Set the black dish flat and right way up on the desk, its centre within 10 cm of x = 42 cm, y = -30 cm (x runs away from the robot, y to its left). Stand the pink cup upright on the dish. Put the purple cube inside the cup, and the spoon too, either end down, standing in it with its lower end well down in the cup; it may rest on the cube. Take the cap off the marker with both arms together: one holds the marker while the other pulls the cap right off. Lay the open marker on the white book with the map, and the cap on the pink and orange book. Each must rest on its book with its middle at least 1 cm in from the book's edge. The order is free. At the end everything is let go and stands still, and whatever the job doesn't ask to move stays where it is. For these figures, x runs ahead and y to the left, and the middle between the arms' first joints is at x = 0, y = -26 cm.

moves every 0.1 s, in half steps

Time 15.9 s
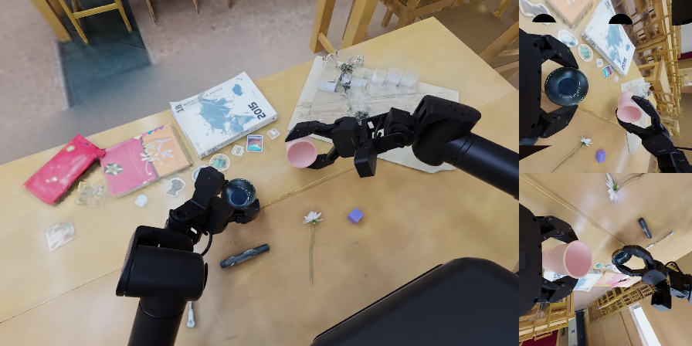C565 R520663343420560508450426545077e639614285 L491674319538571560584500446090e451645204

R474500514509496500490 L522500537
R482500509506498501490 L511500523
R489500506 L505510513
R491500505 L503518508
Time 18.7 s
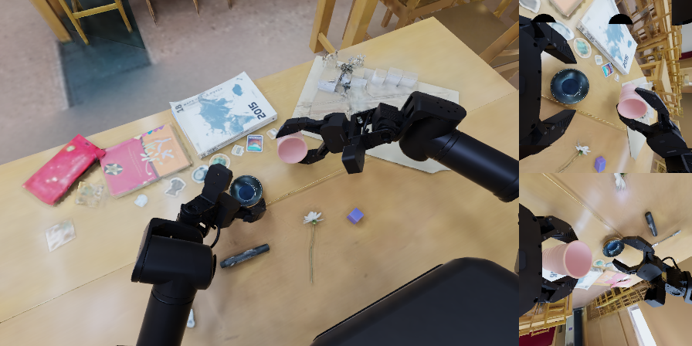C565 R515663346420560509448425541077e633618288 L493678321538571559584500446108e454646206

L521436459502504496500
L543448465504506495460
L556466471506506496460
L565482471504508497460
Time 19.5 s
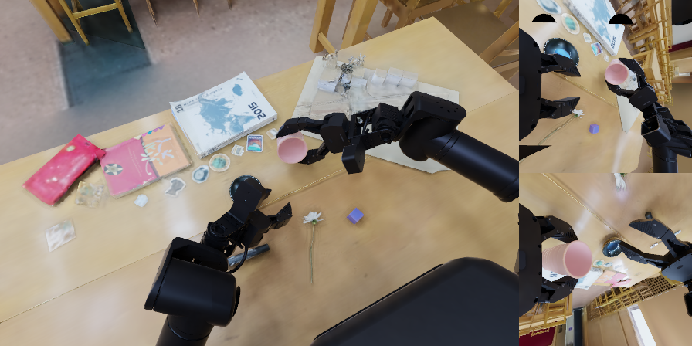C565 R515663346420560509448425541077e633618288 L514667310546566559579500439053e458649201

L566496471504508495500
L567498470504508497500
L569496471504508497500
L569496471504508497500
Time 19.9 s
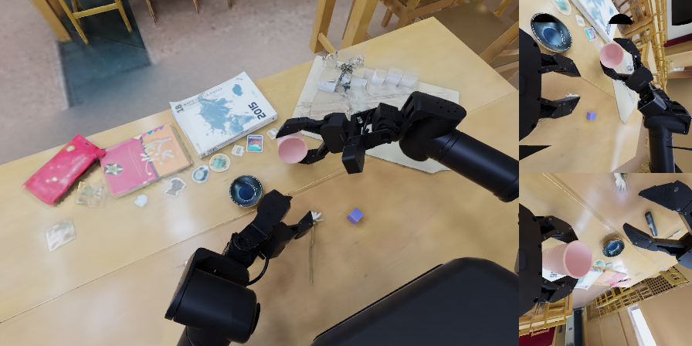C565 R515663346420560509448425541077e633618288 L527667304550563559576500435052e462650198

L567500470502506496500
L567502470503506495500
L569502471504508495500
L567508470504508497500e510502487
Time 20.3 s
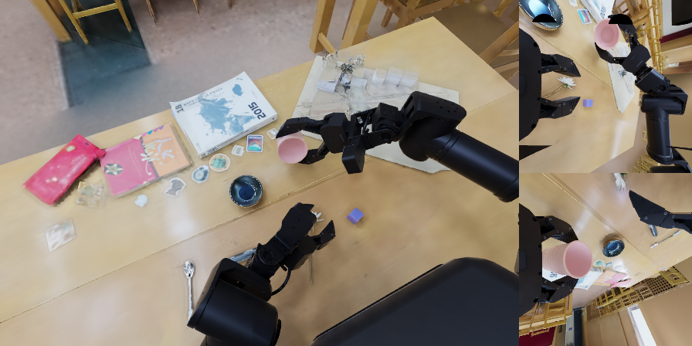C565 R515663346420560509448425541077e633618288 L540667299554560559573500432052e467652195

L567512470502508496500
L539512478
L534514485501504498500
L536516490503504499500
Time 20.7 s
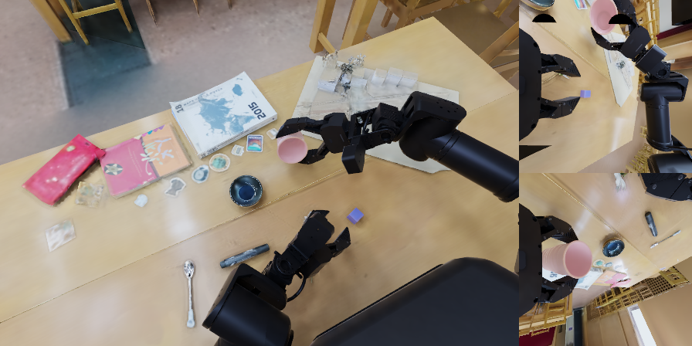C565 R515663346420560509448425541077e633618288 L549669296557558558571500429052e468652194

L543520485
L523512493
L517510501501502498500
L514514509e495498511
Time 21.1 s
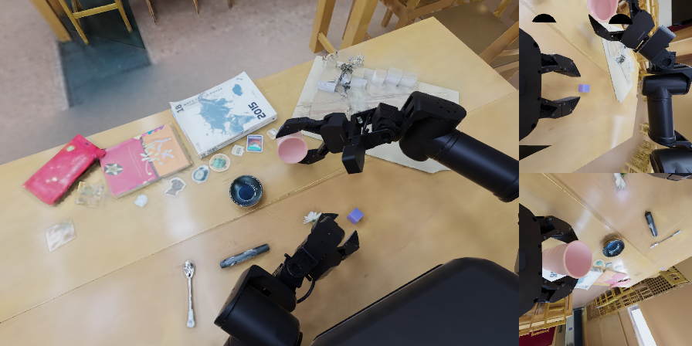C565 R515663346420560509448425541077e633618288 L555671295559557557570500428052e470652194

L514516507e493498514
L510512507
L510510507500504500500
L511508505
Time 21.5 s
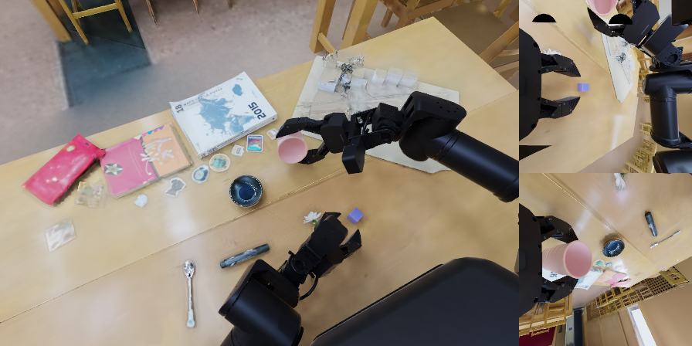C565 R515663346420560509448425541077e633618288 L557674296559557557569500428052e470652196

L510510507
L511508505
L505506503
hold
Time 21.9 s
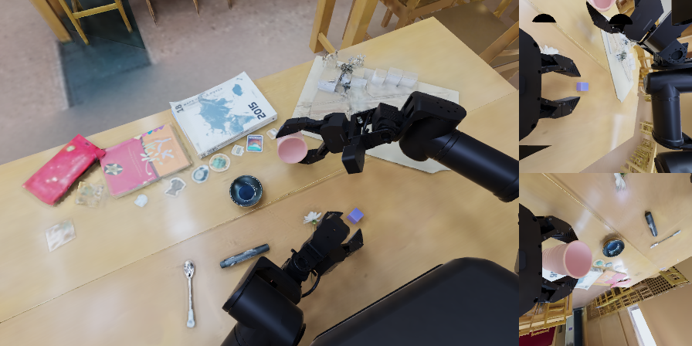C565 R515663346420560509448425541077e633618288 L558675297560557556569500427052e470652197

hold
hold
L508506511
L517514519
L527526526
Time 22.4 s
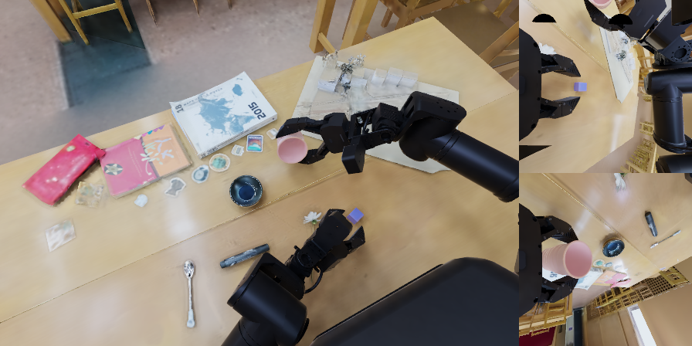C565 R515663346420560509448425541077e633618288 L561676300560557556569500427052e472652199

L534534531
L527530526
L518522517e499496526
L507510508500500500460e490496517
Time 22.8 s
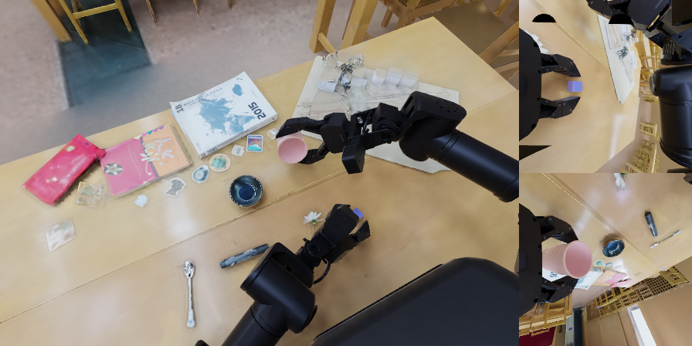C565 R515663346420560509448425541077e633618288 L566681305560557556569500427048e475652203

L501504503502502501460
L500502500500502500460
L499502497500500500473
L499502497498500499473
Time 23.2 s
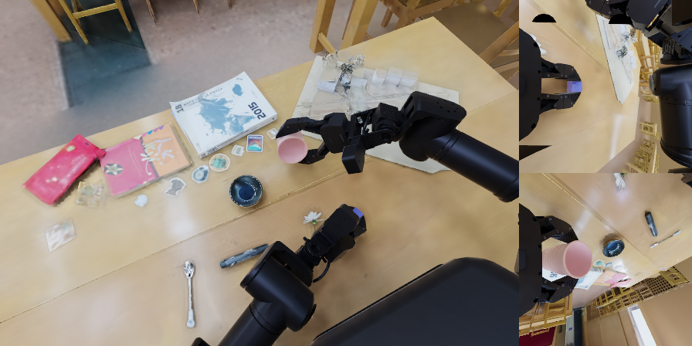C565 R515663346420560509448425541077e633618288 L566681305560557557568500427028e474652204

L499502497498500499473
L493480501500498500490
L487460505
L471428515503484499490
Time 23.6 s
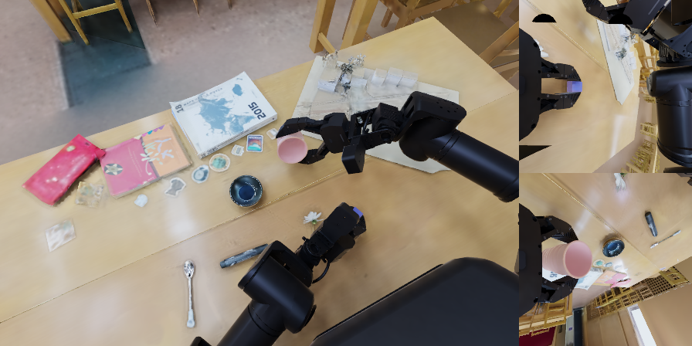C565 R515663346420560509448425541077e633618288 L563677305558558558570500429028e475652204

L456412523504472497490
L452424526504470495490
L446448530504470497490e520502490
L442462530503470499490e518502491
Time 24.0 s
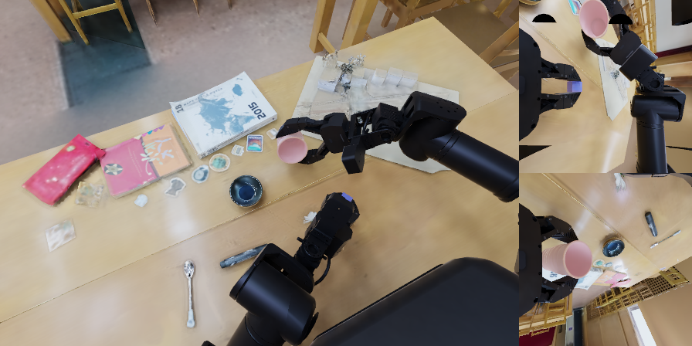C565 R515663346420560509448425541077e633618288 L553665310545556570584501445028e480653202

L442462530504470497490
L444464529504468497490
L443466528504468497490
L443464526504470497490e526498501
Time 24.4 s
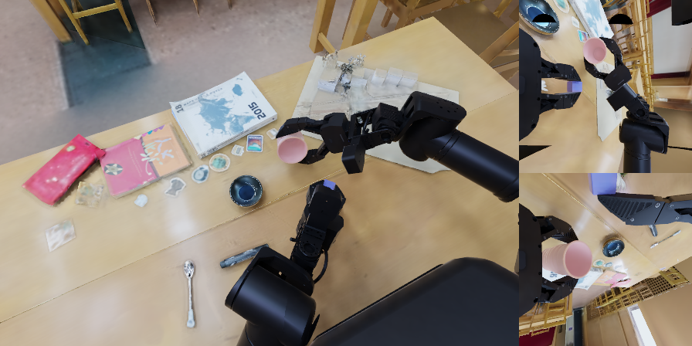C565 R515663346420560509448425541077e633618288 L542658316529554579594501465028e487653200

L441466527501470498490e519498511
L441464532503470499490
L441460532505470498490
L461476522503482499490
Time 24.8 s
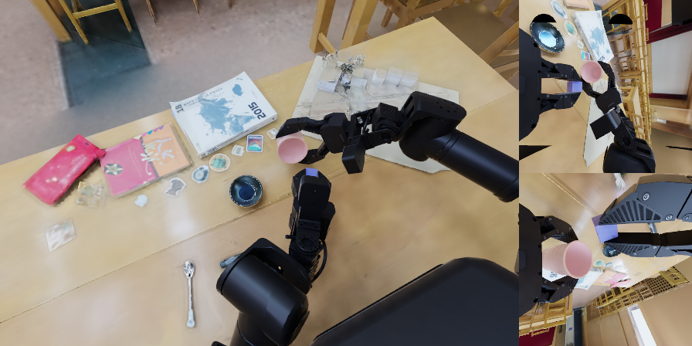C565 R515663346420560509448425541077e633618288 L531652321513553584599501484028e488652204

L466482520503484499490
L464480521503480499490
L464480521503482499490e481496526
L475486515501490498490
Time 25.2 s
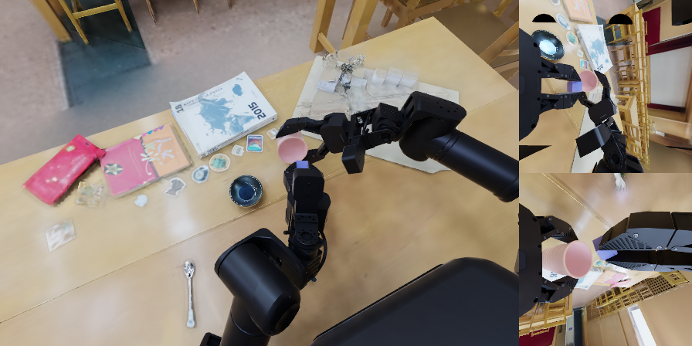C565 R515663346420560509448425541077e633618288 L525649324504552585600500495028e485652208

L483498518500492500490
L491502520500492500490e481496517
L493504519502494501490e474496519
L492506516502496501490
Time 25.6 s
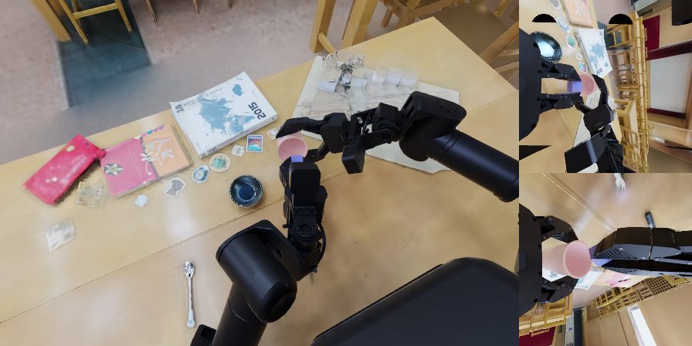C565 R515663346420560509448425541077e633618288 L523649328500552586600500500028e482651211

L496506514500496500490
L496504514500494500490
L498502514e473494520
L499502513500496500490e460492523
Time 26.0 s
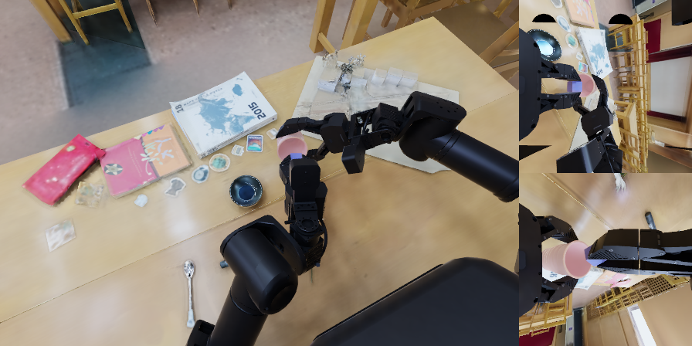C565 R515663346420560509448425541077e633618288 L522650330497552585600499503028e480651213

L493500510
hold
hold
hold
L499504511
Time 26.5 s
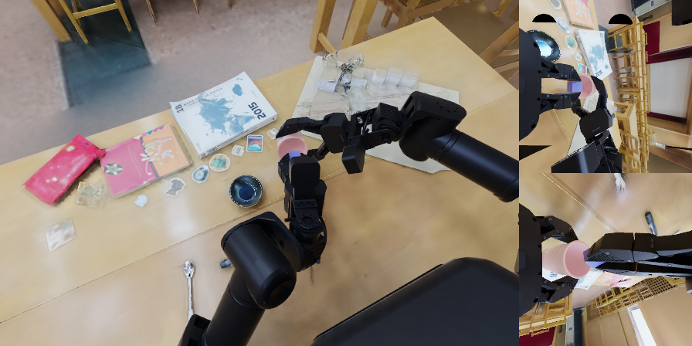C565 R515663346420560509448425541077e633618288 L522650332496552585600500504028e477650215

L497508521
L495516533e468488525
L496520542e462484533
L492518536
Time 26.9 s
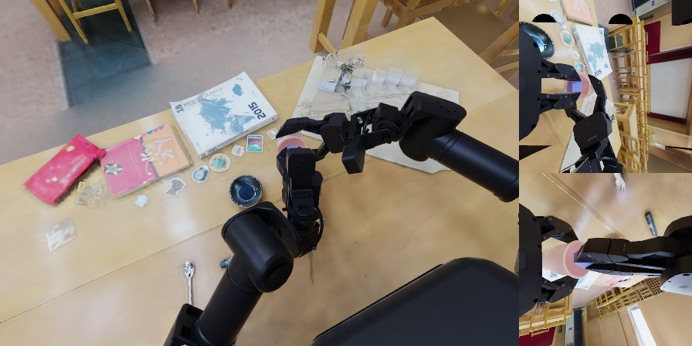C565 R515663346420560509448425541077e633618288 L521654338496552585600500504028e473648220

L497512525
L501506512502500501514
L500500504502500501508e472490513
L503500499500502500506e466488515
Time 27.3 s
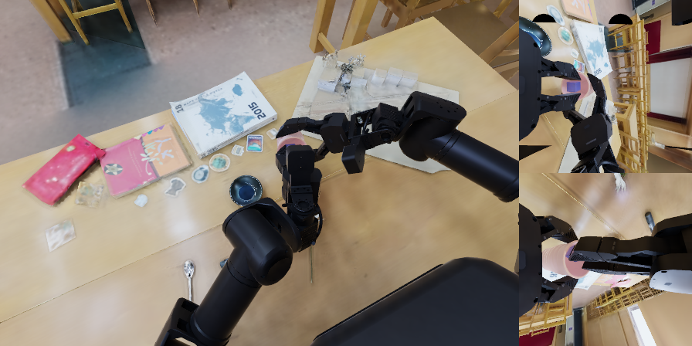C565 R515663346420560509448425541077e633618288 L521655340497552586600500504034e470647222

L496498503
L501492487
L500486476
L498476457e469496490
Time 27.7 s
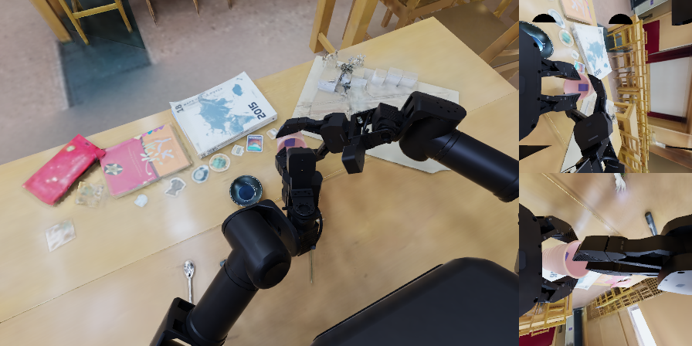C565 R515663346420560509448425541077e633618288 L521653336497552586600500504034e468646221

L493470444e461496484
R497498496497502501490 L483476441503500499505
R494498493495502502490 L473488439501500498505
R490498489490502502490 L459506441
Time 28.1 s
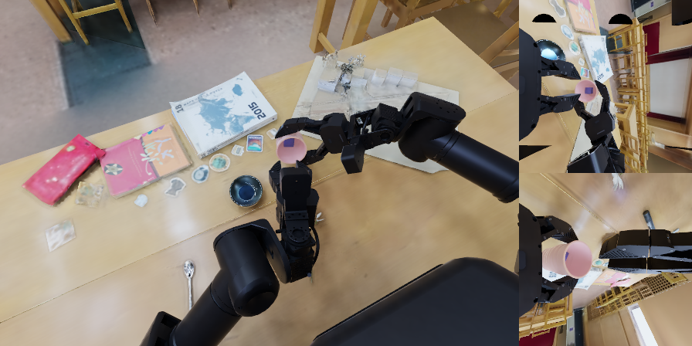C565 R514663345420559508449426544077e633618287 L517650325496551586600500504038e460647214

R488498488487502500490 L454508447
R482494483482504500490 L454512447494500499500
R477490478481504502490 L454512447486500498500
R473490474479504503490 L449510449481498498500
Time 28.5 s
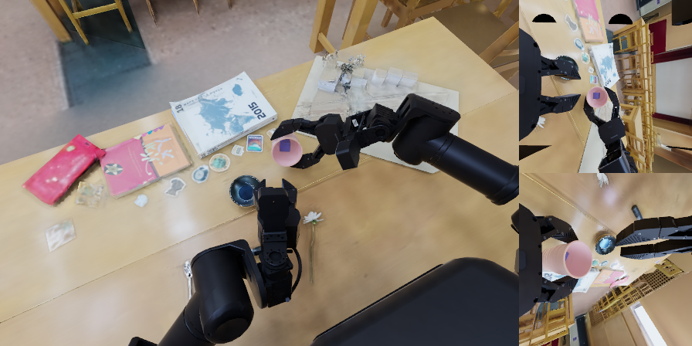C565 R511662342420560503451432554077e631620287 L508653314497558582600499504039e453646205

R473492474477504502490 L445510452478496499500
R473490474477504502490 L448510451477496498500
R472490476477506502490 L447510453477496498500e486494487
R473490474477506502490 L447510453477496498500e475488488
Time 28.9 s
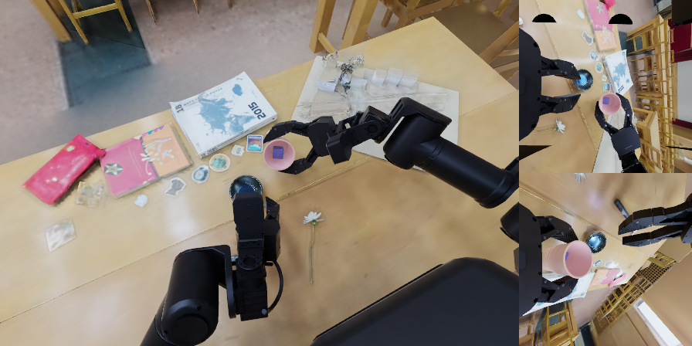C565 R506660337419559496455442567077e628623287 L498656303497571570600499506039e448644202

R473490472477504502490 L447510453477494498500
R473490474479504503490 L444510454477494498500
R472490476479504503490 L446512455477496498500e392424494
R473490474476504504490 L445512452476498500500e397416494
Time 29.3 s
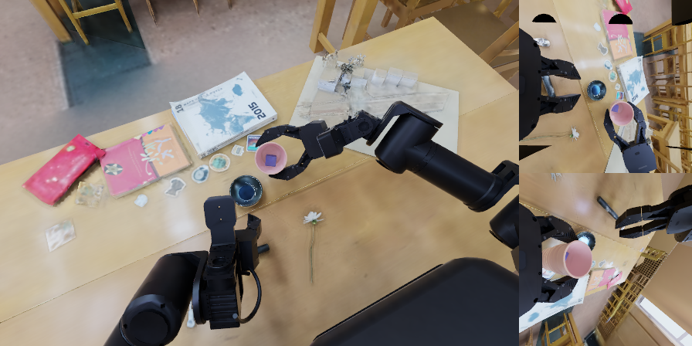C565 R501659332418556489458453578077e625626286 L488659293497583556600497509039e434635199

R473490474476504504490 L449512449475498502500
R474492475477504502490 L449510449476498500500
R473490474477504502490 L449512449476498500500
R473488474477506502490 L445512452476496500500e448432480
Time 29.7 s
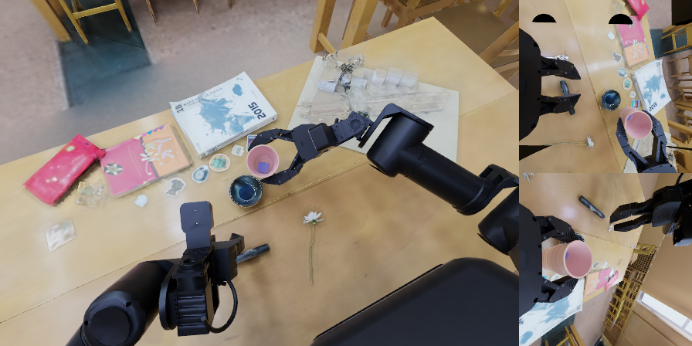C565 R495657327416552483462467586077e621629285 L479662282498591541599497510039e423623196

R473488474477506502490 L445512452476494500500e449426481
R473490474477504502490 L444512450474496499500
R474490475477504502490 L447514449474496499500
R473494474477504502490 L444514450476494500500
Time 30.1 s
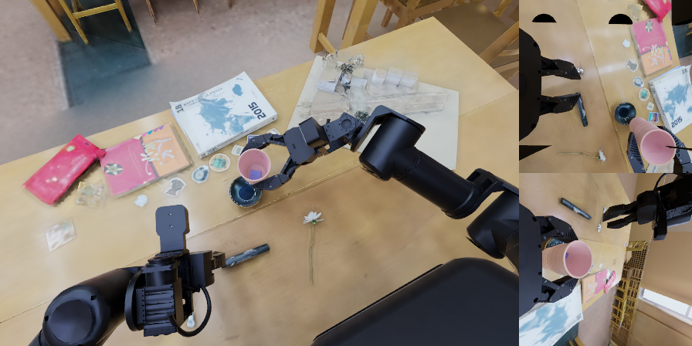C565 R490656322415548478466481592077e617632284 L469665271499597524599498512039e416612192

R473496474477504502490 L447512449474496499500e474440481
R483498483486502502490 L465506470485496499500e477448493
R489504490490502502490 L467508476486496502500
R491510491488504501490 L471512469483498499500
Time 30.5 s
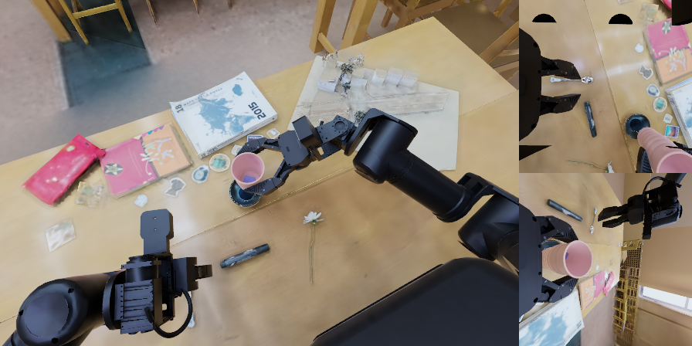C565 R487656319414544475468491594077e614634283 L463667264500599512599499513039e412604190

R492512489488504501490 L466512469485496499500
R495510491493502501490 L477506483491496500500e489468495
R497512496494500499490 L489512490493498501500e491476505
R497512496494500499490 L489518495493498501500
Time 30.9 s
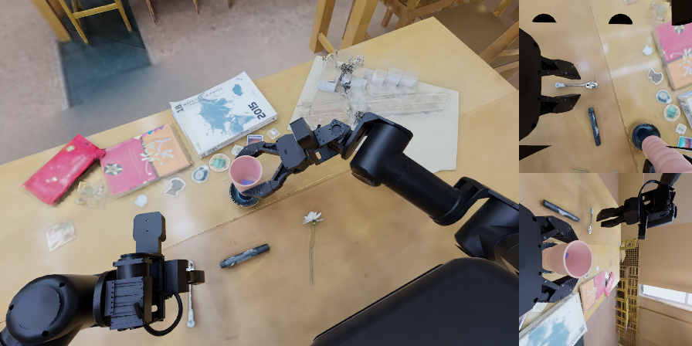C565 R486658318413542474469496595077e613636282 L459670261500600505599499514039e411601189

R497510496 L494520495494498499500
R497510496496502500490 L495516497
R498510495 L495516496496498500500
R498510495496500500490 L496514494494498499500e496486509
